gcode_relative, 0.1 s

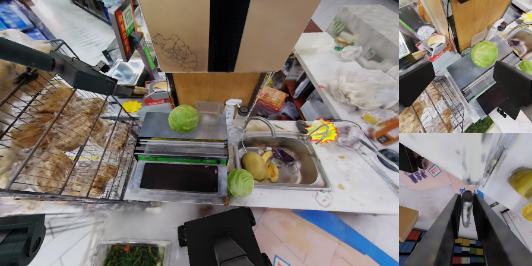R 140 -883 180, -33 -9 -94, 29 -96 -1, 15. L 759 283 497, 39 -48 -79, -78 -63 0, 79. Base. Camera 325 89 806, 50 -9 -86, -23 -97 -3

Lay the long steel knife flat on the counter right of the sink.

T1 G91 G1 X0.7 Y-0.6 Z-6.5 A-0.1 B0.0 C0.1 S0.0
T2 G91 G1 X-0.1 Y0.2 Z-5.9 A0.0 B0.0 C0.0 S80.0
